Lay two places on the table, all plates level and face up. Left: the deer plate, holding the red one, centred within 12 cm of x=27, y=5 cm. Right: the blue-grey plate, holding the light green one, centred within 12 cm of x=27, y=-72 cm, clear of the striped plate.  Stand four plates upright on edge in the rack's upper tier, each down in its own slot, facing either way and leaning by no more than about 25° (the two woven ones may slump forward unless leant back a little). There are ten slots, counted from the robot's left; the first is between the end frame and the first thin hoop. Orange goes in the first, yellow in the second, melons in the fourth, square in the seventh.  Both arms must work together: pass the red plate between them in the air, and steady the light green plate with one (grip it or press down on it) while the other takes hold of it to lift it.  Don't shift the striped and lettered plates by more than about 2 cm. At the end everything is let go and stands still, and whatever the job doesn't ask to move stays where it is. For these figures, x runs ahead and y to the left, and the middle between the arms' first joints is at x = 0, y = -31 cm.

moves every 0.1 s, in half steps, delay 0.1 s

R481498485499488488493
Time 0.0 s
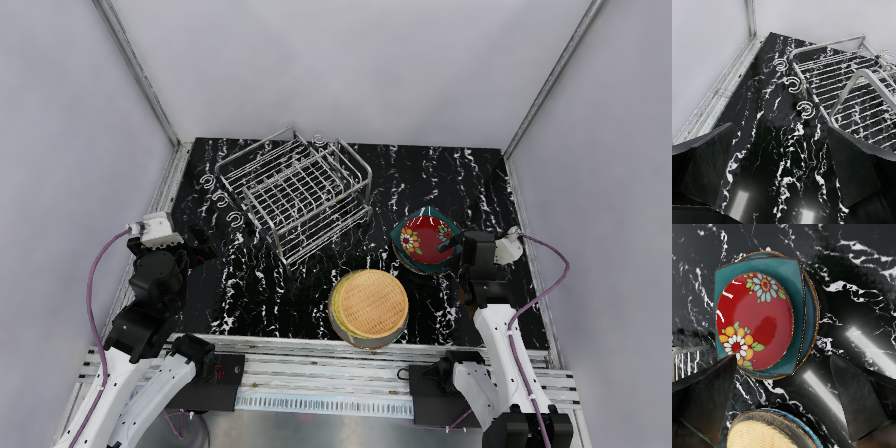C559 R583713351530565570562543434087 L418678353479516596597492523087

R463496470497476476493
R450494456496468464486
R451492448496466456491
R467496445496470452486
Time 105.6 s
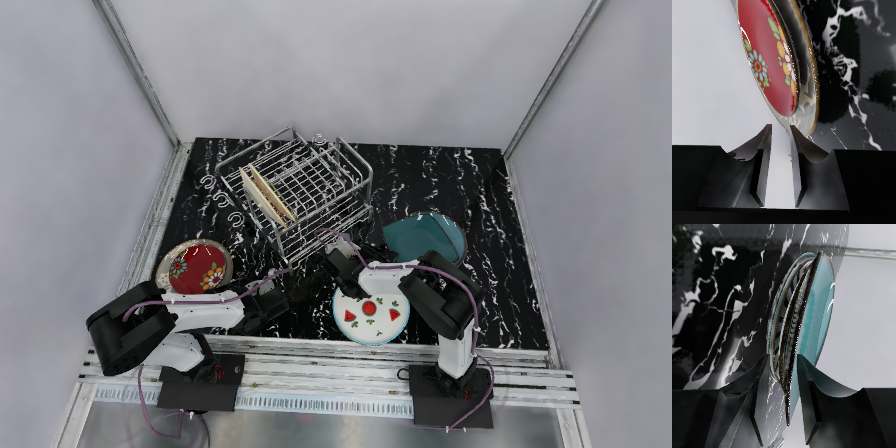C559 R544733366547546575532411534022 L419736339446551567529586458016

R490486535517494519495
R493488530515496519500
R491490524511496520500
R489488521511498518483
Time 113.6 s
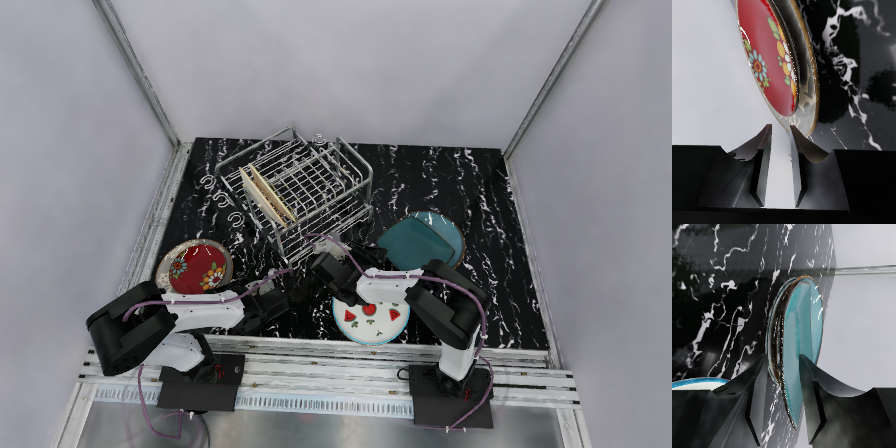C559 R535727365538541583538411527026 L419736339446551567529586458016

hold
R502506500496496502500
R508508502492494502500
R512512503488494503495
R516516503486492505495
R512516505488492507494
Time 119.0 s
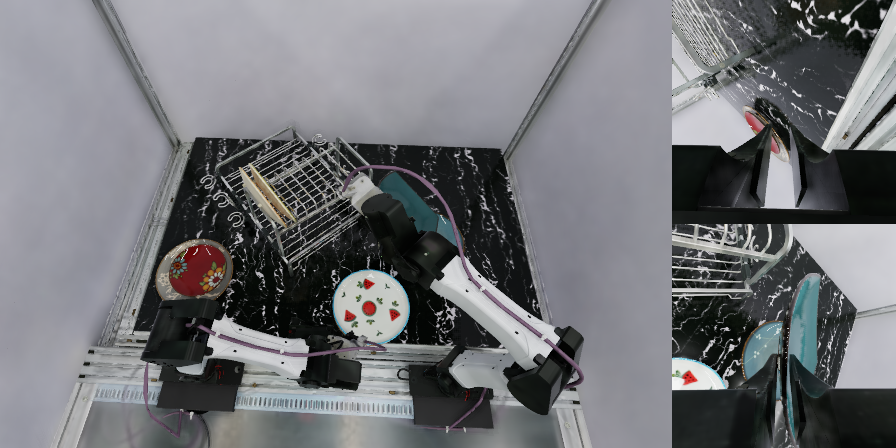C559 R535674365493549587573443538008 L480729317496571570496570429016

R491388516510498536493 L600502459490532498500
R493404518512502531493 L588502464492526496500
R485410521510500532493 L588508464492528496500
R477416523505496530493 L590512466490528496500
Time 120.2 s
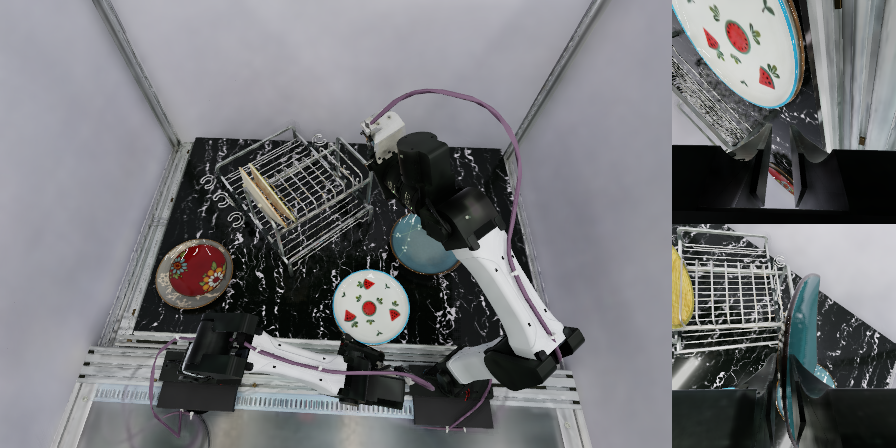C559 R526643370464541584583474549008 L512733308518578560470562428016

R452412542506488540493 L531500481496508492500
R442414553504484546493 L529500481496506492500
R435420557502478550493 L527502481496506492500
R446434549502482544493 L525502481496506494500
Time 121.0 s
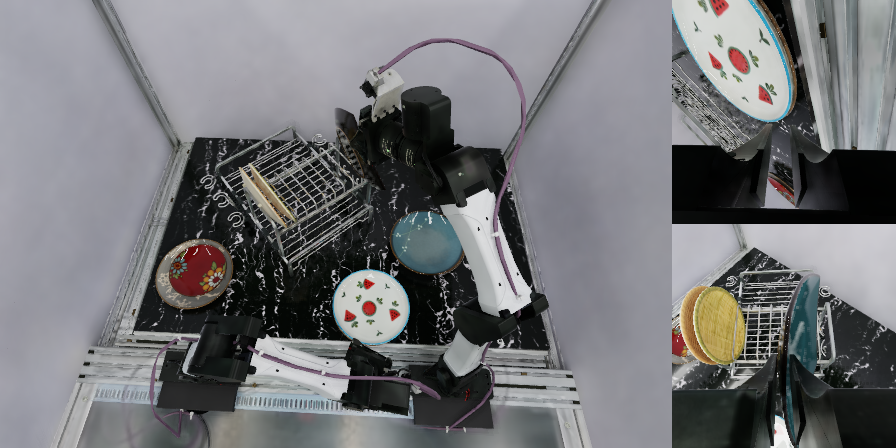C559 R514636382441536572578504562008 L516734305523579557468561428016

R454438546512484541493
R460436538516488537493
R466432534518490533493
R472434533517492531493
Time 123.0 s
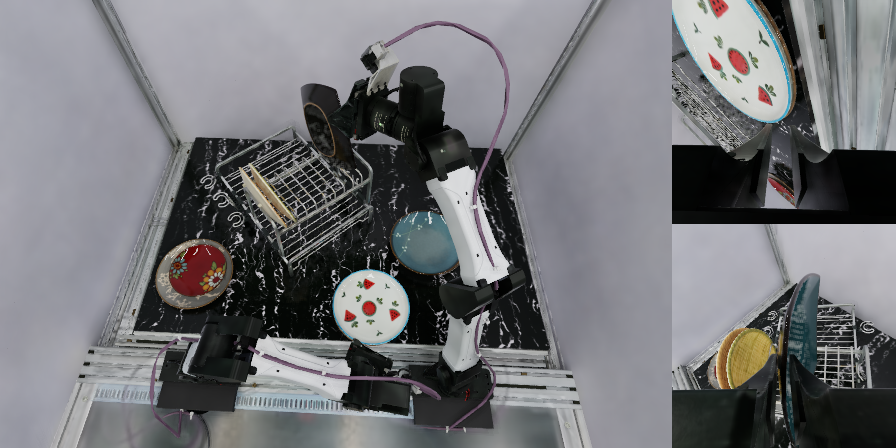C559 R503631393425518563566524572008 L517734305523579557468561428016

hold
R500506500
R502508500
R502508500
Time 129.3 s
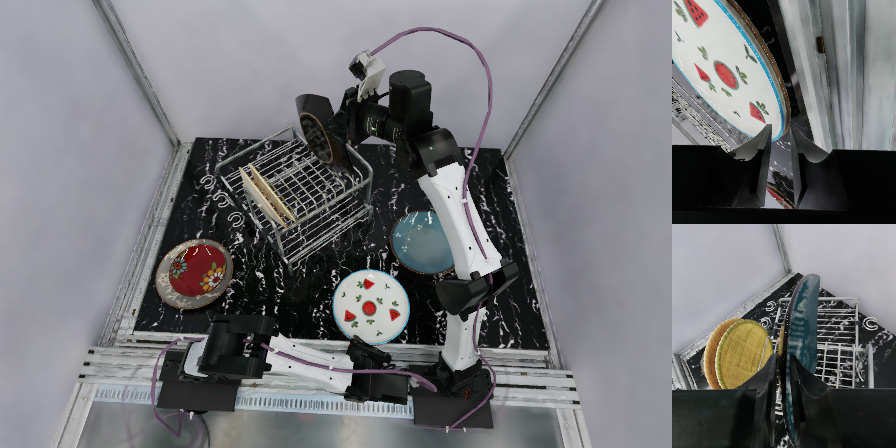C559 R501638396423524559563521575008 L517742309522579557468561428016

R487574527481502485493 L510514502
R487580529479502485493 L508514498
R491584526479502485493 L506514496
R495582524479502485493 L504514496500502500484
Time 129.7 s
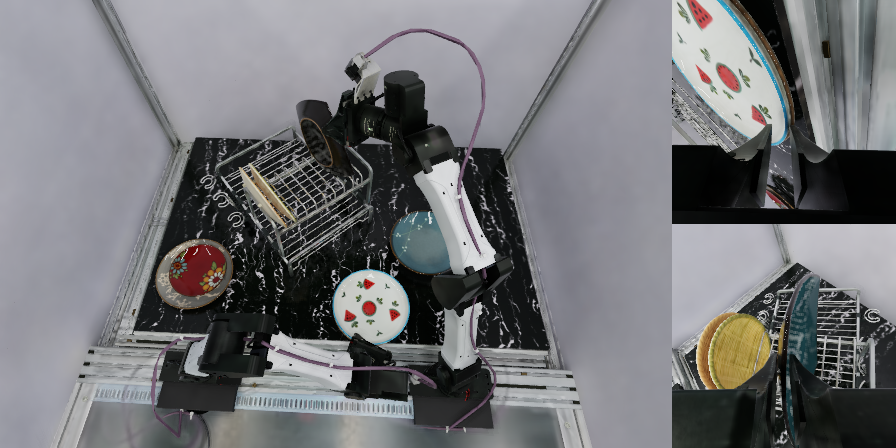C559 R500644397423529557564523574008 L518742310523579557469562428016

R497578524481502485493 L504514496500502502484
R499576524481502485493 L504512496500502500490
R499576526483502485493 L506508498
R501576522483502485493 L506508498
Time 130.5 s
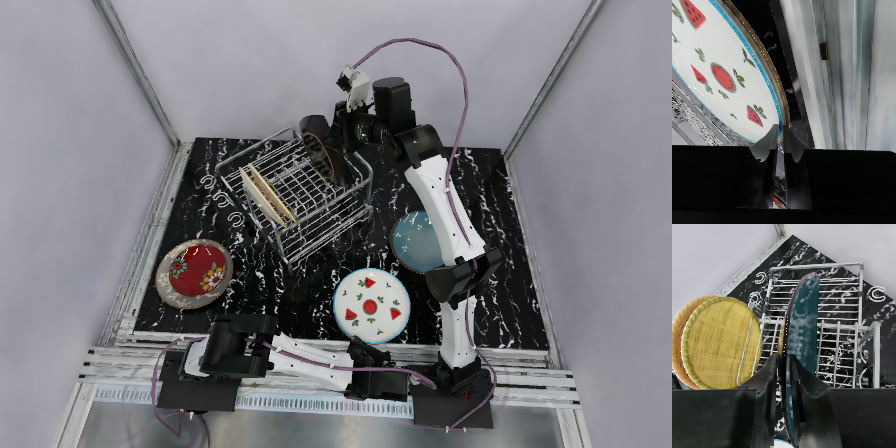C559 R500655400426540554565524572008 L518743310523578558469562428004

R498550510492502490493 L502506498
R496554510492502490493 L502506496
R496558510491502488493 L502506496
R496546506494502490493 L502506496
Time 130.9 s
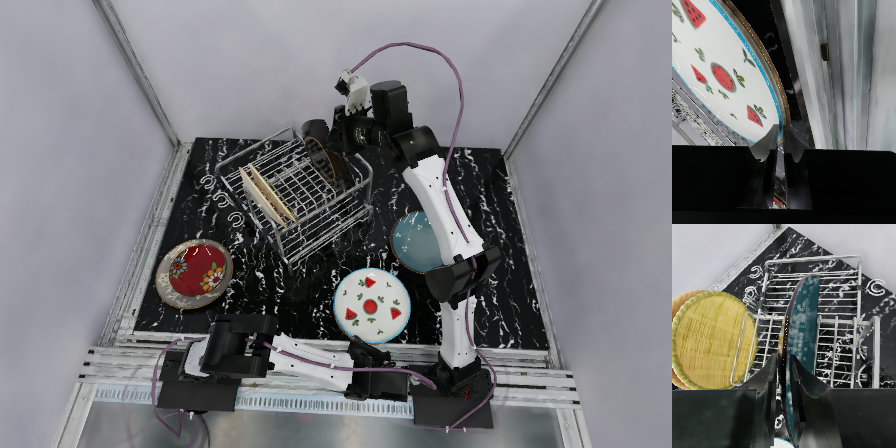C559 R500659401427543554566524571008 L518743310523578558469562428004

R496528506498502492493 L502506496
R496522504498502494493 L500504496
R498520504 L500504496
R498520504 L500504498
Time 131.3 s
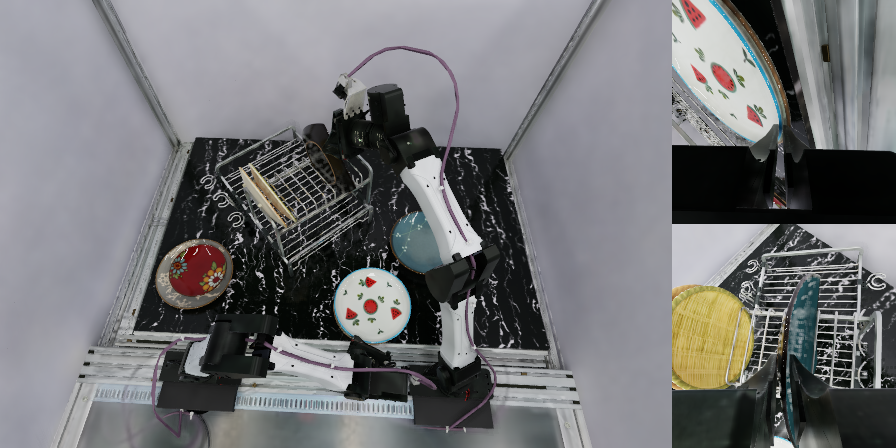C559 R500662401428544553567523571008 L518743310523578558469563429004

R498520504 L500504498
R498516502 L500504498
R500514502 L500504496
R500514504 L500504496
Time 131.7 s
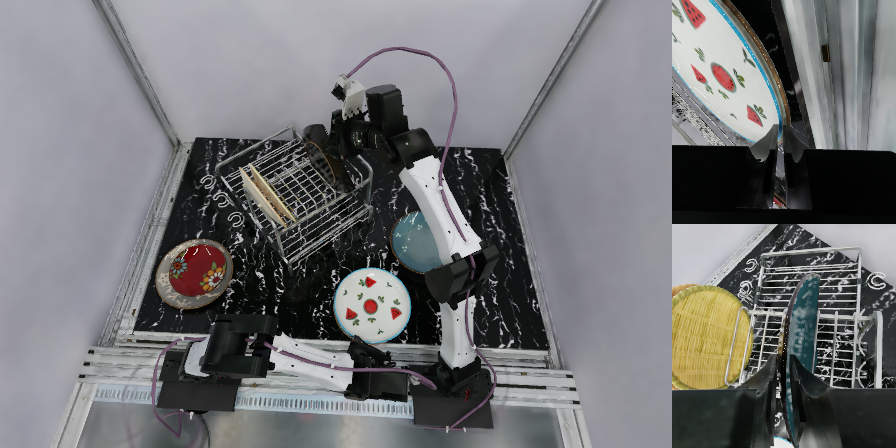C559 R499662401429545554567523571008 L518743310523578558469563429004

R502514504 L500504496
R502514502 L500504498
R502512502
R502512502 L500504498
R502508502 L500504496
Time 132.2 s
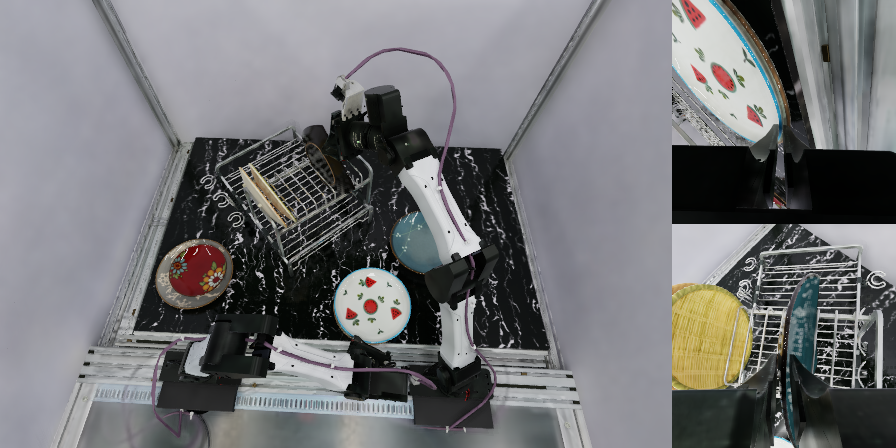C559 R499663401429545554567523570008 L518743310523578558469563429004

R500508502 L500504496
R500508502 L500504496
R502508502 L500504498
R500508502 L500502498
R500508502 L500504496
R500506500 L500504496
R500506500 L500504496
R500506500 L500504498
R500506500 L500502498
R500504500 L500504498
R502504498 L500504496
L500504496
L500504496
R502502496 L500504498
L500504498
L500502498
L500504496
L500504496
R502502498498500500515 L500488496
R502502498498500500515 L500472496
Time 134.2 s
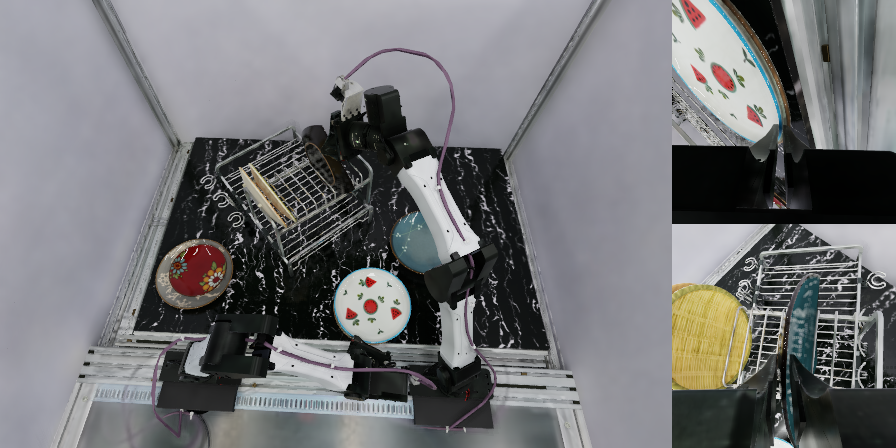C559 R499663402429545553567522571008 L518743310523578558469563429004

R502502498498500500514 L500456498
L500442498
L500428496
L498414496
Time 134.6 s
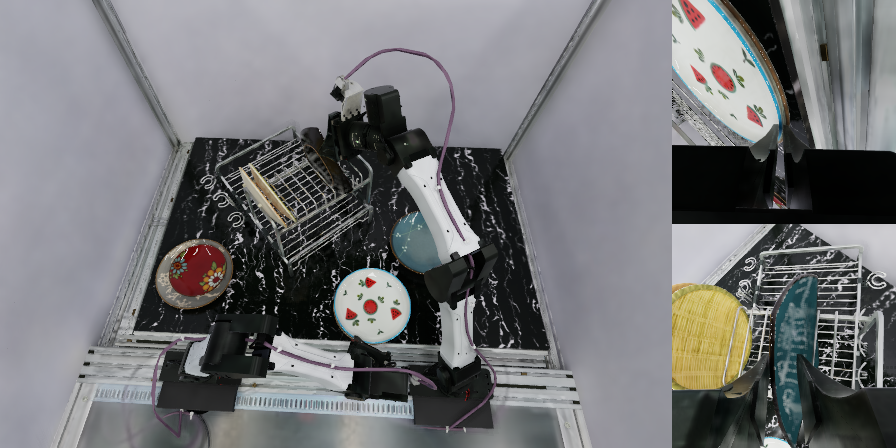C559 R499663402429545553567522571022 L518743310522579557468561428004

L495414486
L489416480506498496496
L486418469508498494496
L484420459508498492496
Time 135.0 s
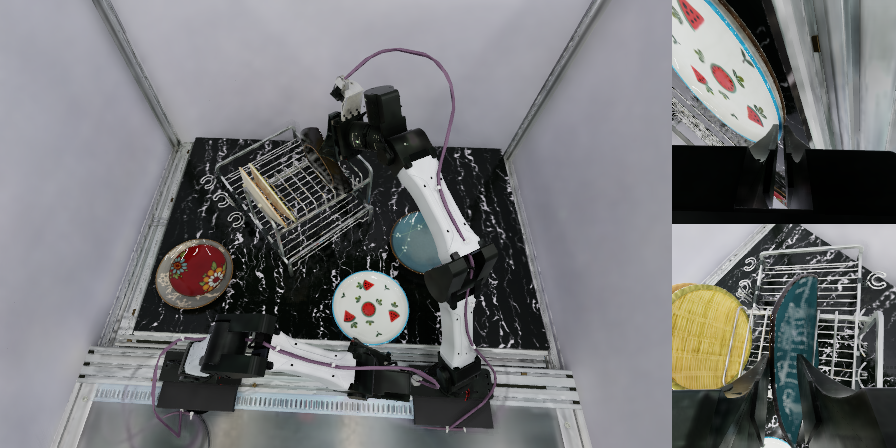C559 R499663402429545553567522571022 L517742308519582554466558426004

L484422453508498490496
L484424455507498488496
L486426467505496488496
L487436479505494488497
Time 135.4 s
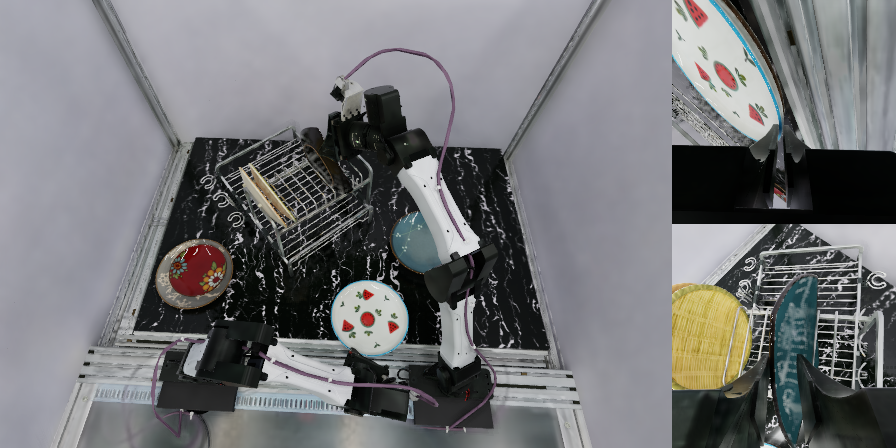C559 R499663402429545553567522571022 L515741301520581555464558427004

L489442486505494488497
L489446488505494488497
L490452490506494490497
L490458490506496490497
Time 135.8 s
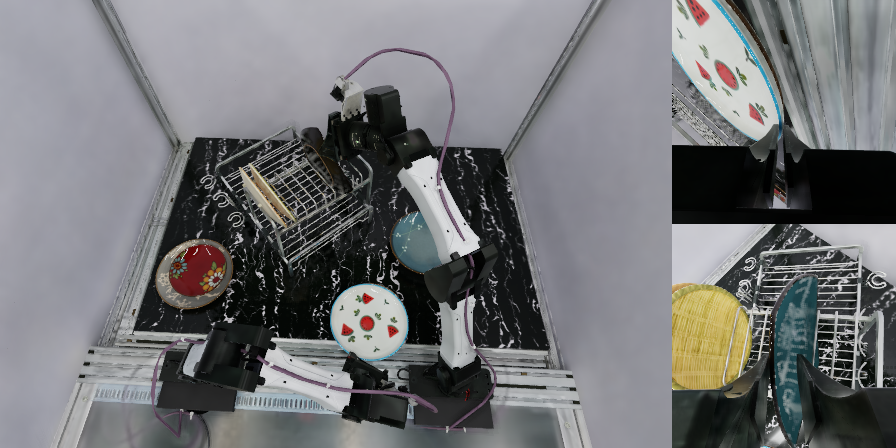C559 R499663402429545553567522571022 L515741299521581555465558427004

L488464495506496492497
L486470495506496494497
L488468495504496494514
L488468495504496494511
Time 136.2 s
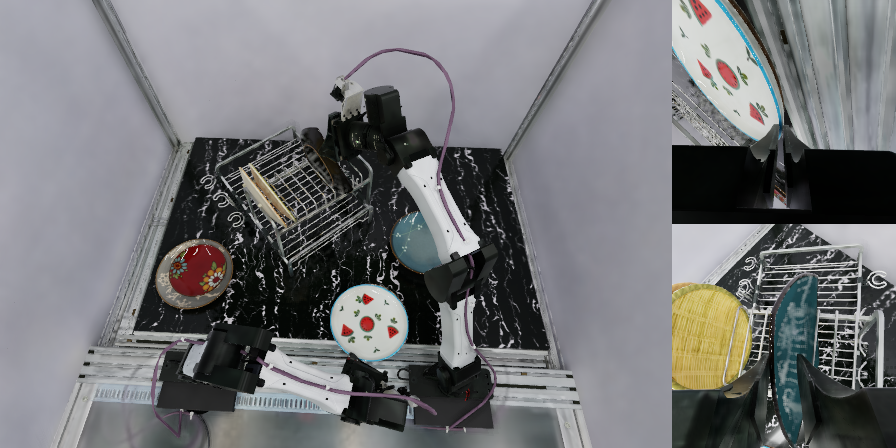C559 R499663402429546553567523571022 L515741299521580556466560427004

L488468495504496494509
L490464500506494494500
L490462504506494492500
L490462504506494492500
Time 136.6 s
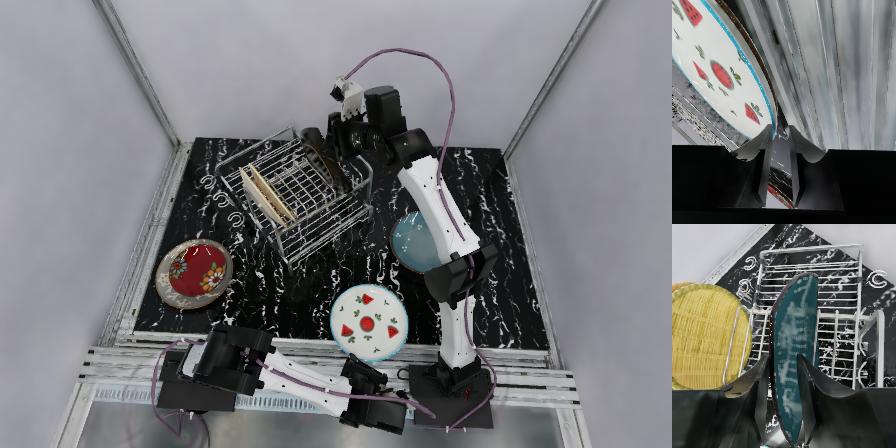C559 R499663402429546553567523571022 L514742298521581555465559427014

L490464504506494494500
L494464506506496494500
L496470508506496496500
L500480510506498498500
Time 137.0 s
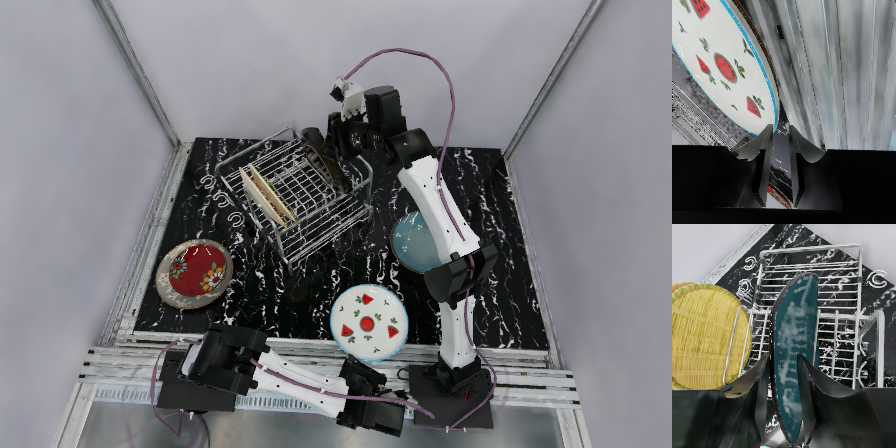C559 R499663402429546553567523571022 L514739297523580555468560427014

L502492506
L504496504
L506498502
L506500500
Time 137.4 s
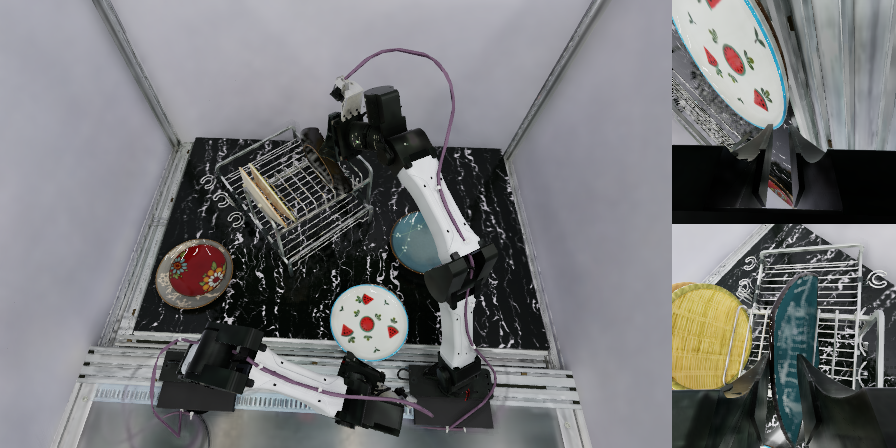C559 R499663402429546553567523571022 L513737298522579558469562428014

L508500500
L506500500
L506500500
hold
hold
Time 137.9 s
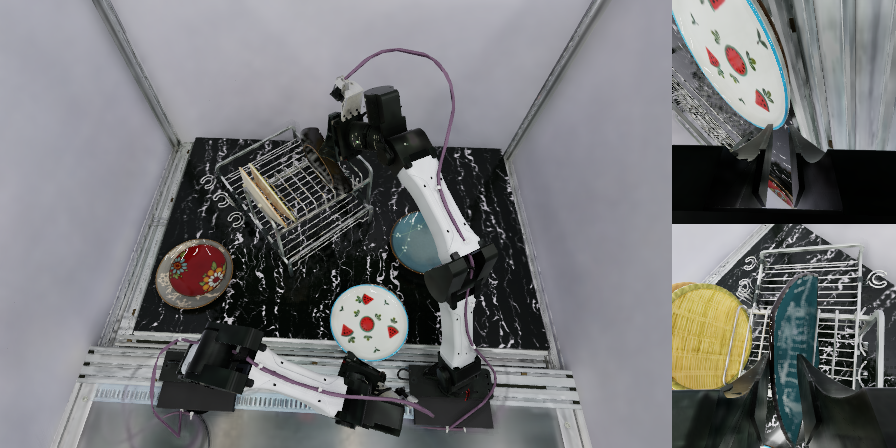C559 R499664402429546553567523571022 L513737298523579558469562428014

hold
hold
L498504500
L500504500
L498504498
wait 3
R510488492 L502508500504500500500
R519478483 L506512500508500498500
R531462475 L510514500512500495500
R541446470 L512518497516500495500
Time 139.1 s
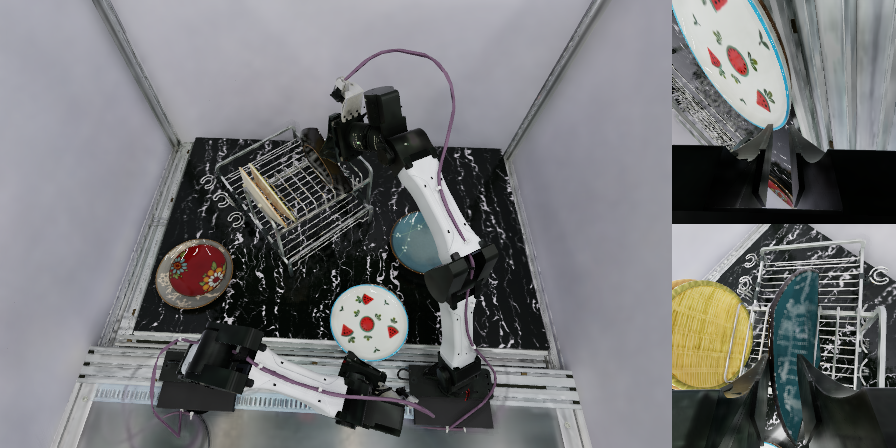C559 R500664400429547552567524570022 L514737298523578558469563428014

R549436468 L514520497516500493500
R547428468508498502500 L514518497514498493500
R541430468510496504500 L514514499512498491500
R525442475510496504500 L512510499510496492500
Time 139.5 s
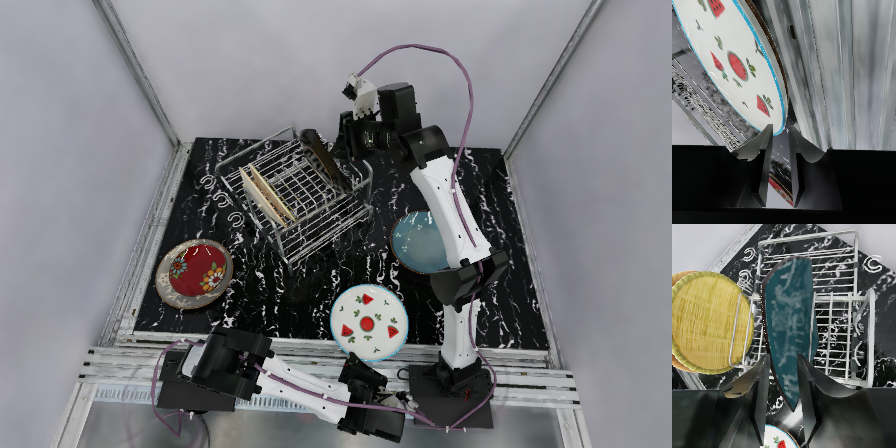C559 R506659397431549553569524568022 L515739298524574563468567433014

R511462481506494502500 L512512501508498490500
R502474490506494502500 L512518505506498492500
R496480496506494502500 L512522509504498492500
R494494502504494502500 L509526514504498496500
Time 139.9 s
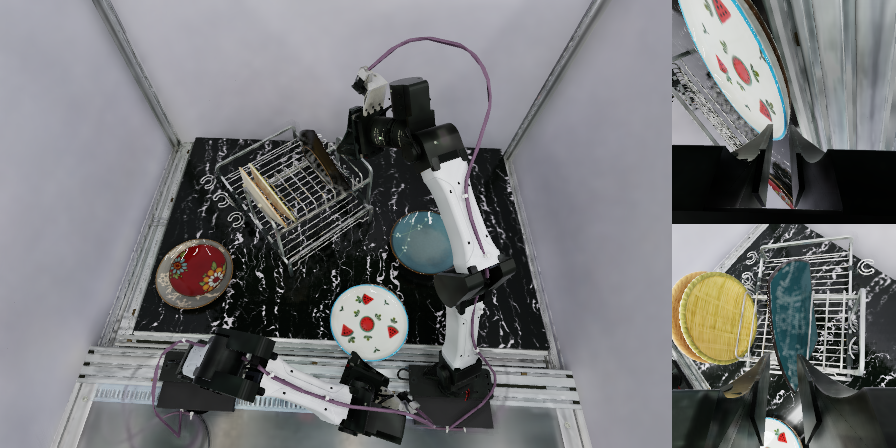C559 R509653394431547554569523568022 L516739299526572564470569434014

R494496504504494502500 L503526516
R494496504504494502500 L501528518
R494496506504496502500 L497530522
R496496508 L495530524504496502500
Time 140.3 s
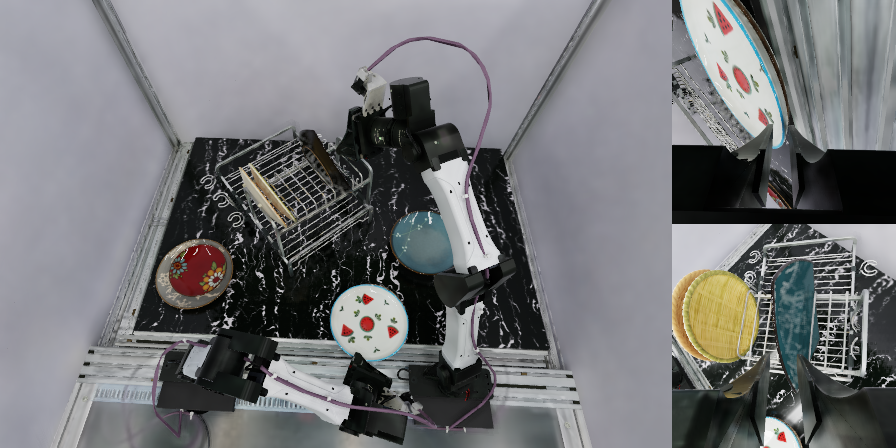C559 R509653393429547553568523570022 L518740298528572564471570434014

R498500508 L491528520504496504500
R498504510 L491524516
R498508510 L491522512
R496508508 L490522510
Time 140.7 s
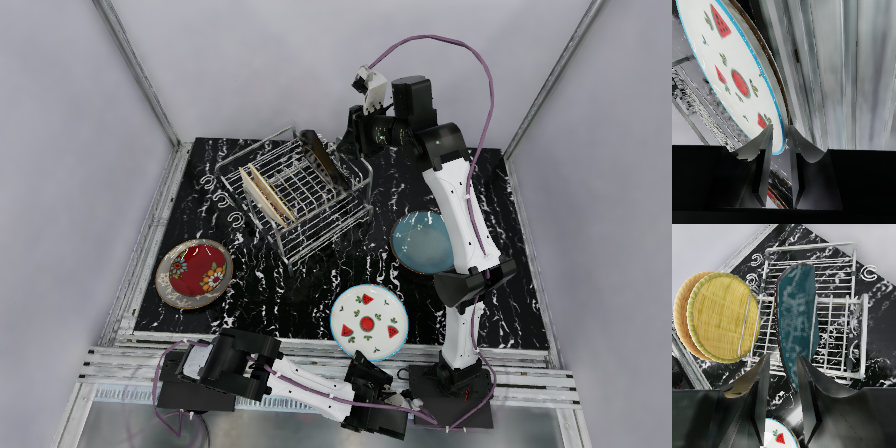C559 R509651393428546553567523571022 L519742300528572564472570434014

R496508506 L490520510504498502486
R498504504 L488520511504498502486
L488518511504498502493
L490518510
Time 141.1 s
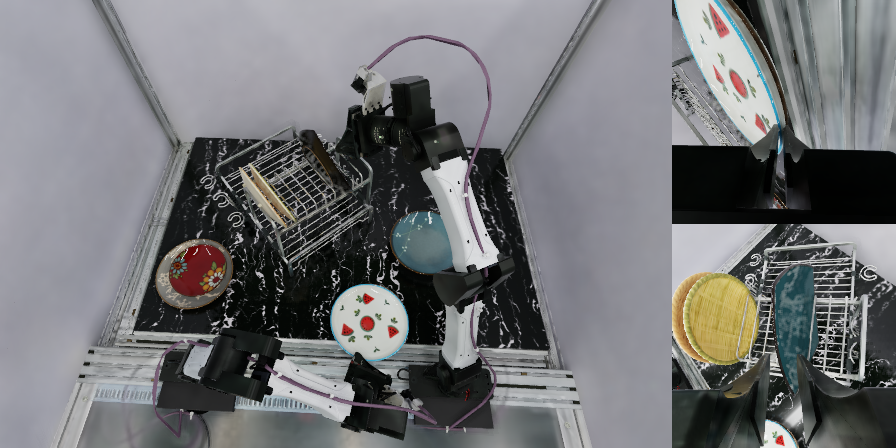C559 R509652394429546553567523571022 L519742300528572564472570434004

L490516508
L490514506
L490510504
L490510502
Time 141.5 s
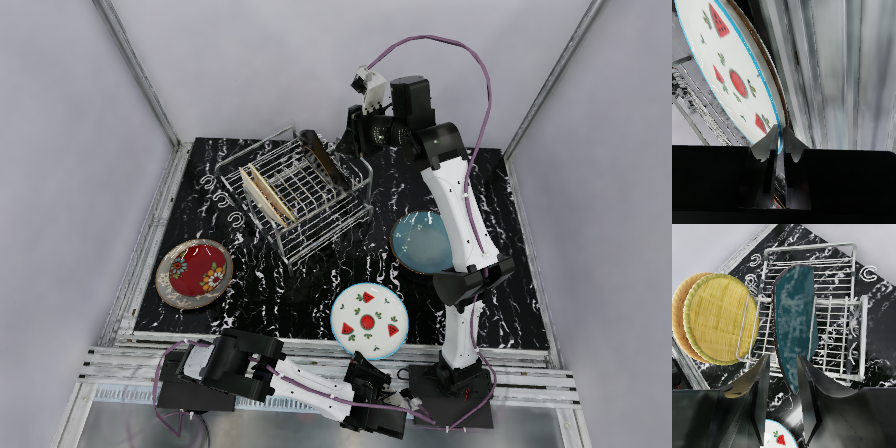C559 R509652394428546553567523571022 L519743301528570566473572436004

L490508500
L490508500
L492508500
L492508500
L494508500
L494508500
L494508500
L494508500
L494508500
L494508500
L494508500
L494508500
L494508498
L494488500502500502497
L494466500506500500497
L494442500508500500497
L494418500512500497497
L498420500512500495497
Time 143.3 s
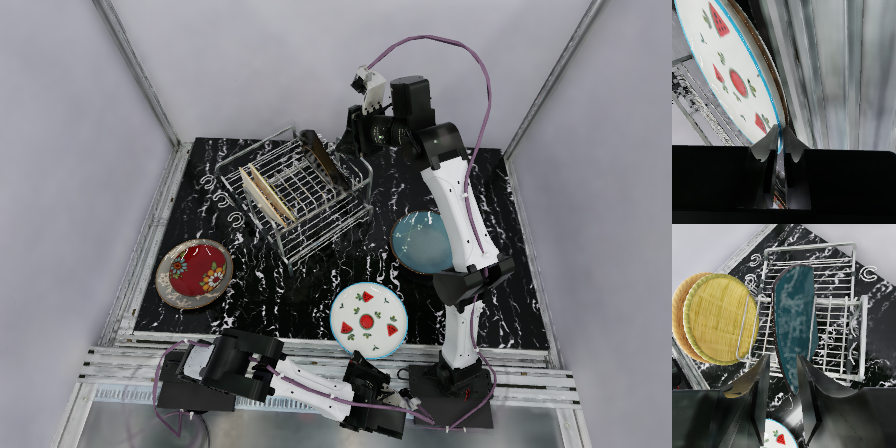C559 R509652394428546553567523571022 L518743301527570566471572436004

L506422498510500492497
L514424497509500486497
L520424495507500484497
L524426495507500482497
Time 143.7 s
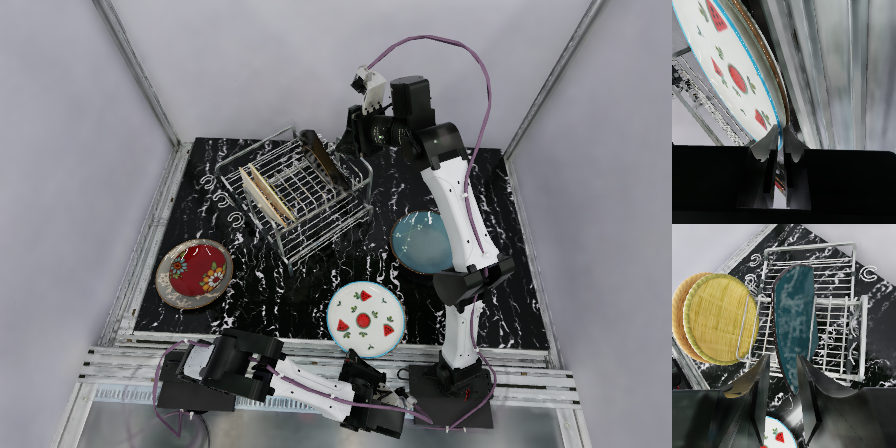C559 R509652394428546553567523571022 L515742302522570568468571437004

L524426495507500480497
L526432497507500480497
L528438497507502480497
L528450497507502482497
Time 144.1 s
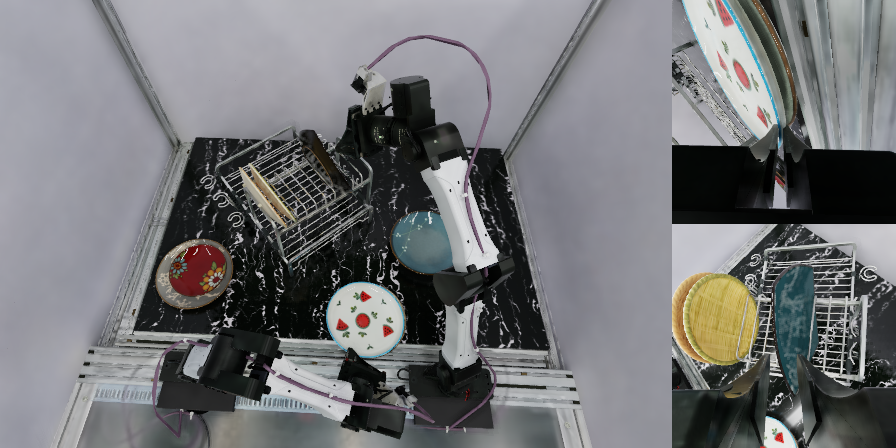C559 R509652394428546553567523571022 L514739302522570568469571437004

L522466501507502486497
L512482505510502492497
L506492510510500496497
L502496510508500498497
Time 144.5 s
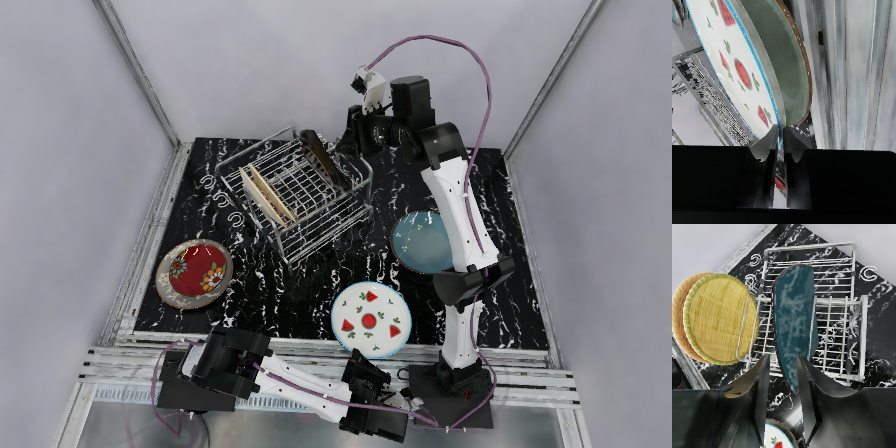C559 R509652394429546553567523571022 L517734301527568568473573437004

L502500508
L502502504
L500506502
L498506502
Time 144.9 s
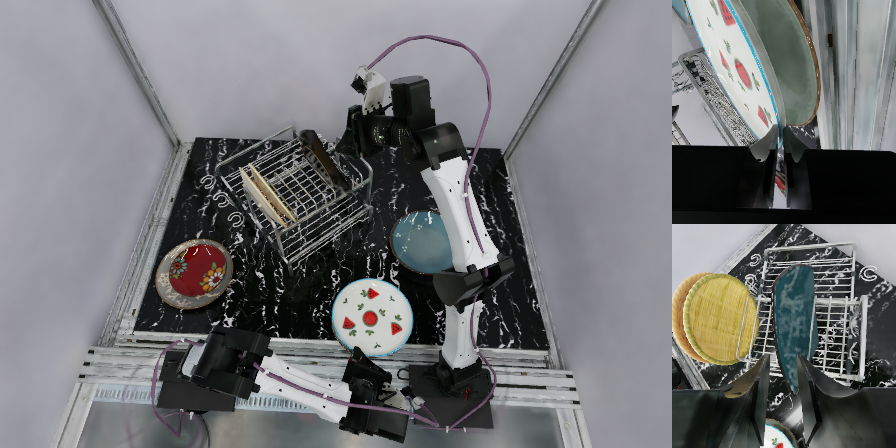C559 R509652394429546553567523571022 L518733301528566570474575439004

L496508502
L496508502
L494506502
L494506502
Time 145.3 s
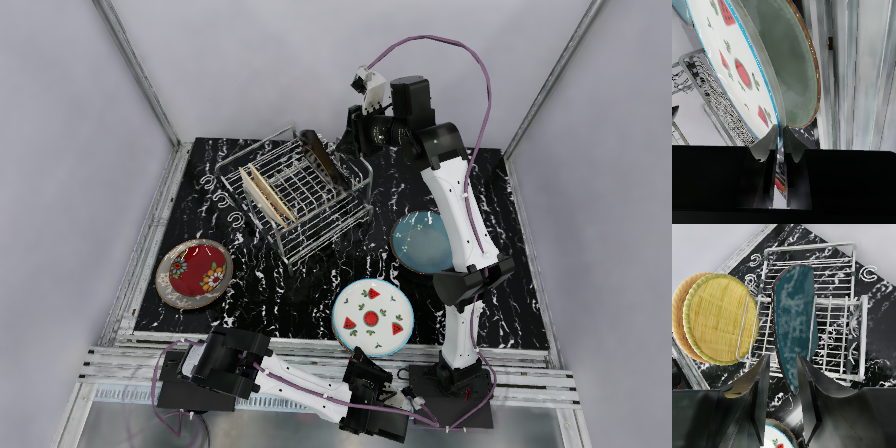C559 R509652394429546553567523571022 L518733301529566570475575439004

L494506502
L496504502
hold
hold
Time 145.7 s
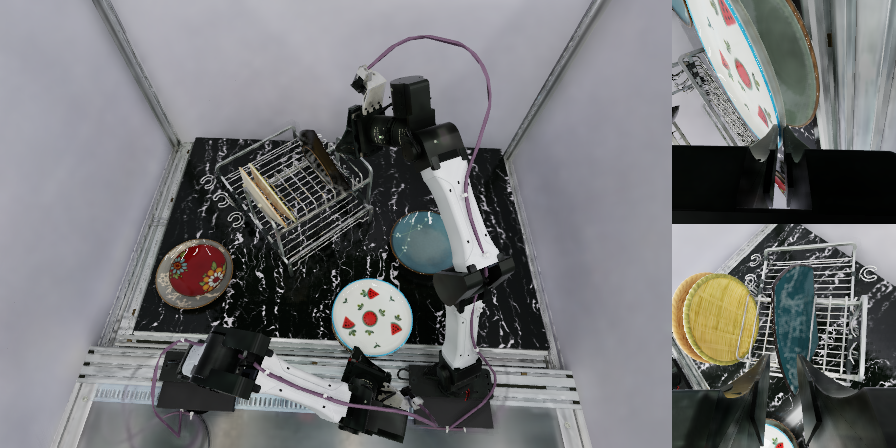C559 R509652394429546553567523571022 L518733302528566570474575440004

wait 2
L489504482496500504497
L481506469492500506497
L481506471492500506497
L476508463490500506497
L476510461488498505497
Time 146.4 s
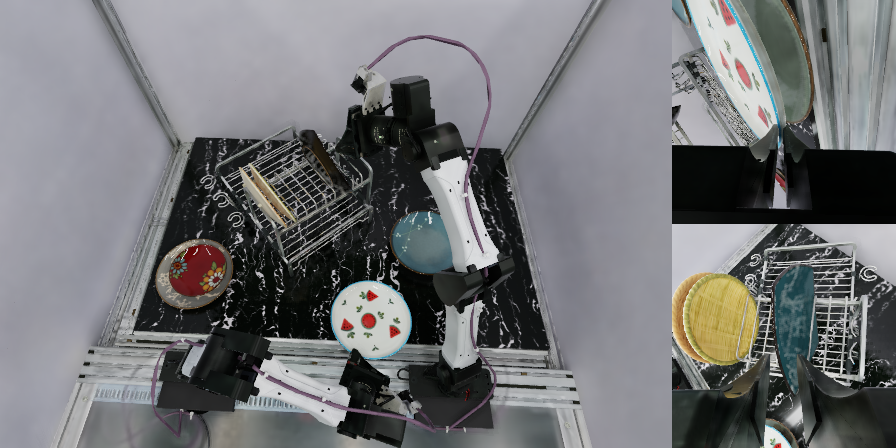C559 R509652394429546553567523571022 L516733300528566570471575440004

L474512461486496507497
L478512467486496505497
L481516471484496505497
L483518475484496505497
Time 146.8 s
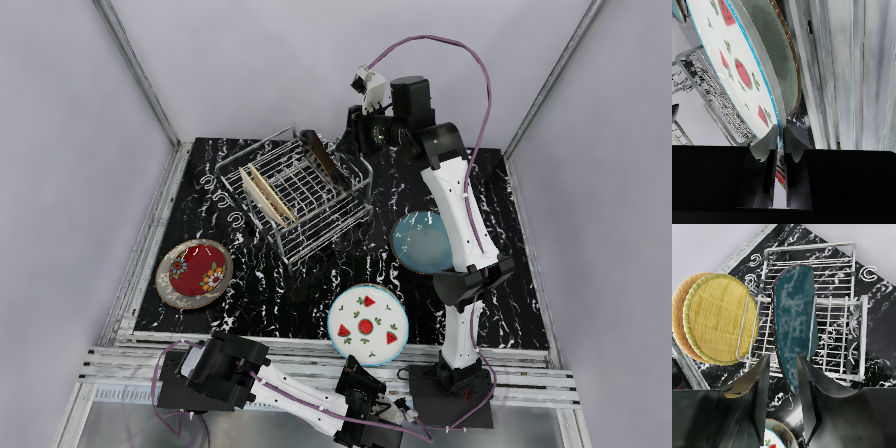C559 R509652394429546553567523571022 L514733296527567569470574440004

L483520475484496505497
L483524477484496507497
L485530479484496507497
L485532481486496507497
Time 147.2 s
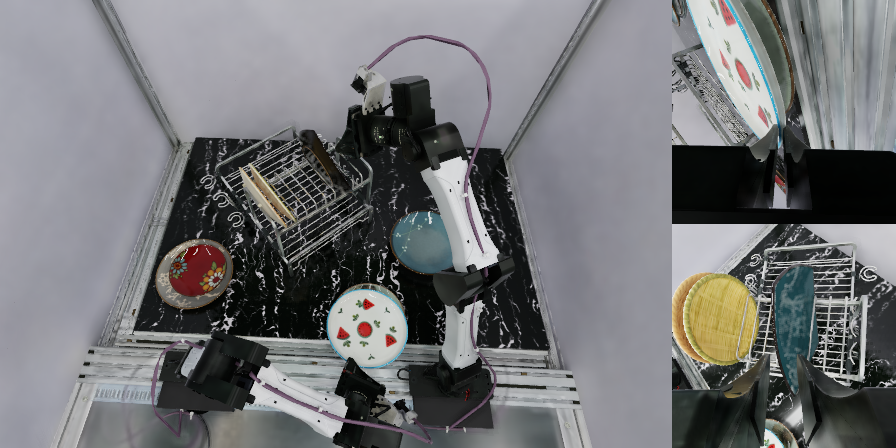C559 R509652394429546553567523571022 L514734295527569568470573438004

L485530483486496507514
L485528485488496507511
L487526485488496507509
L485528483486496507500
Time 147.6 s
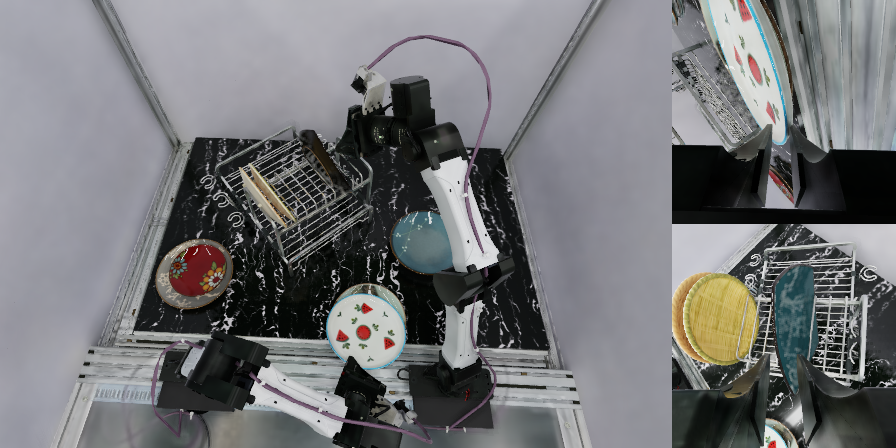C559 R509652394429546553567523571022 L514735295527569568471573438015

L485528483486498507500
L485528483486498509500
L485528483486498509500
L487526483486498507500
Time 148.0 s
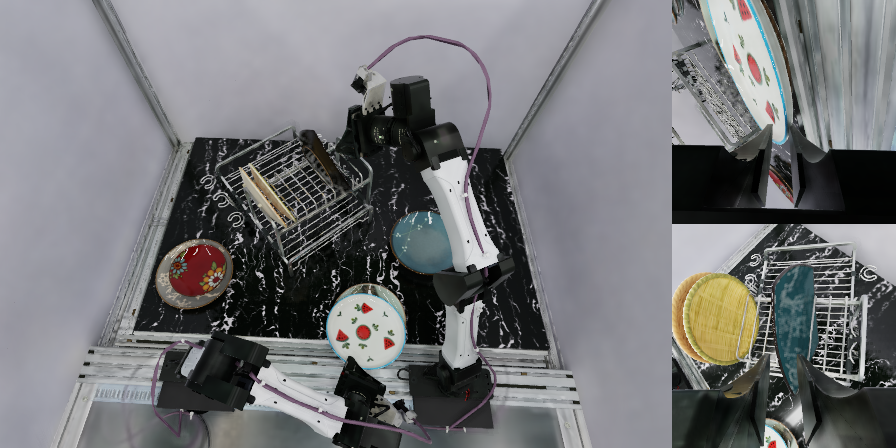C559 R509652394429546553567523571022 L513735295527569567471573438015

L489524484488498509500
L489522488490498508500
L494518492494500506500
L496516494494500504500
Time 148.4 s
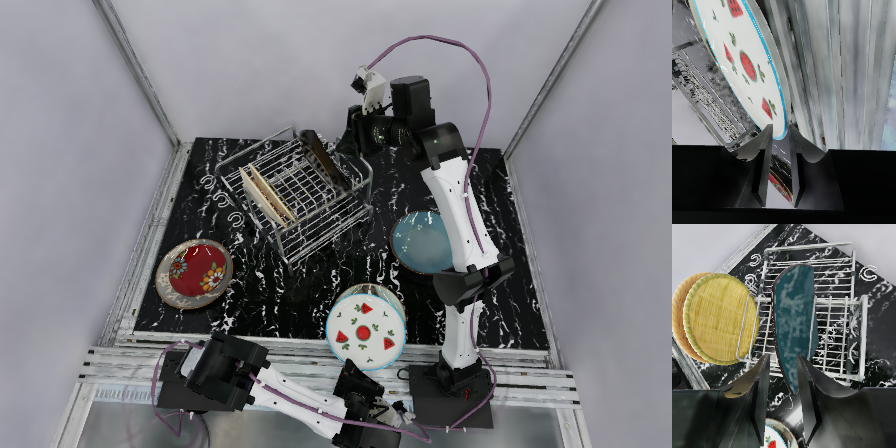C559 R509652394429546553567523571022 L512736294525571565471570435014

L500512496
L500510496
L500506498
hold
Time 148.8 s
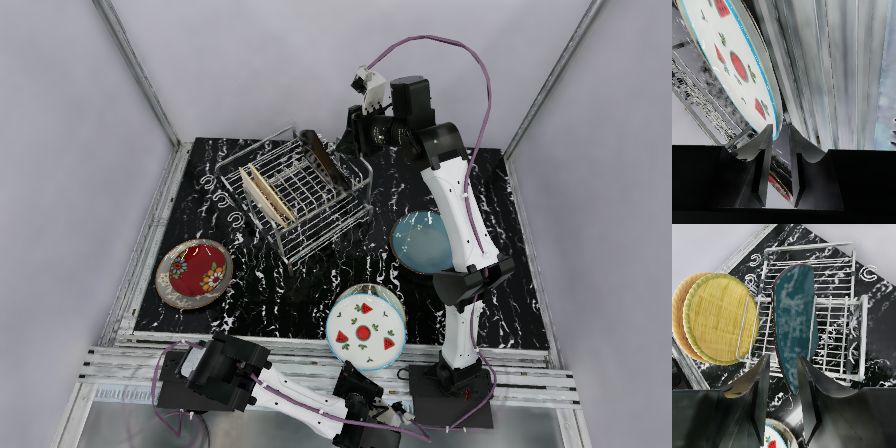C559 R509652394429546553567523571022 L512738293524573564469568433014

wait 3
L504502506
L505506512
L507510516
L507512520
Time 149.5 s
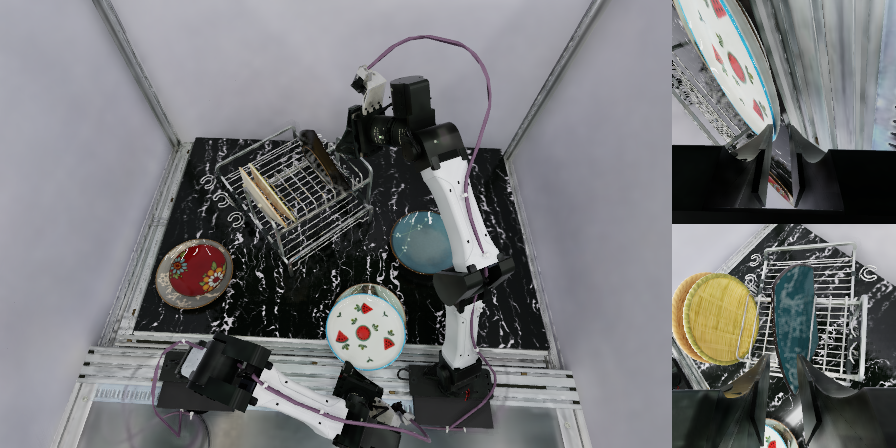C559 R509652394429546553567523571022 L512738293524573564469568433014

L507512518
L507516520
L507518522
L507516520
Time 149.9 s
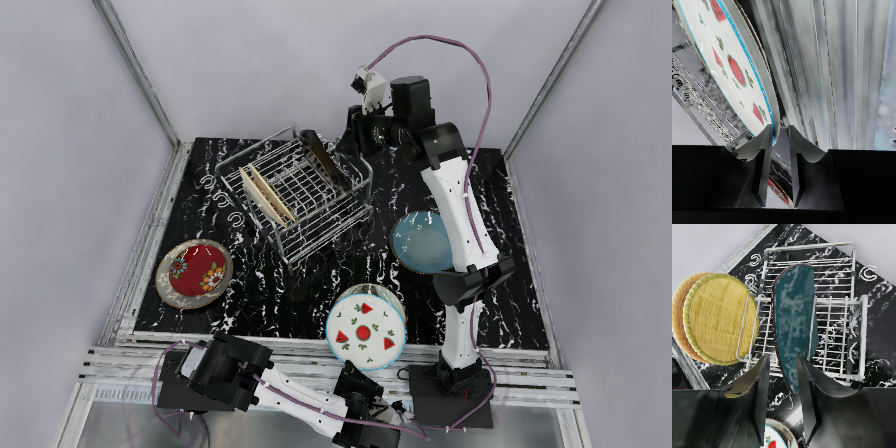C559 R509652394429546553567523571022 L512739294525573564470569434014

L505512516
L503510512
L500508510500502504486
L500506510500500504486
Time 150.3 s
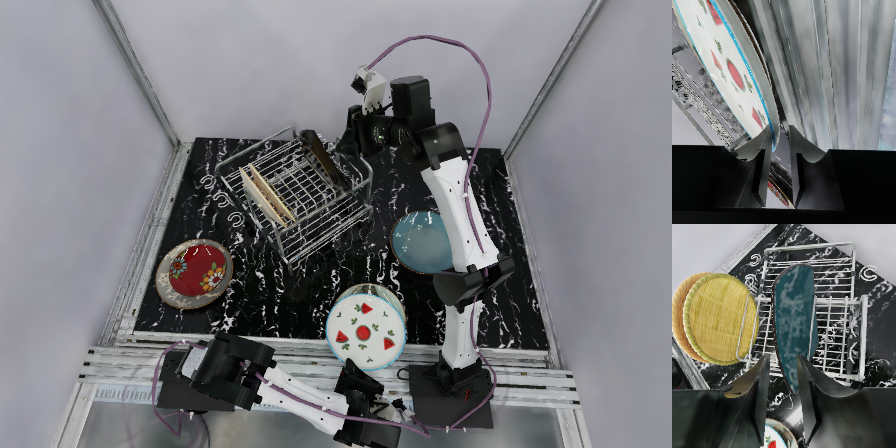C559 R509652394429546553567523571022 L513741295525573564470569434011

L500508508500500504492
L498508504
L498508504
L498508504
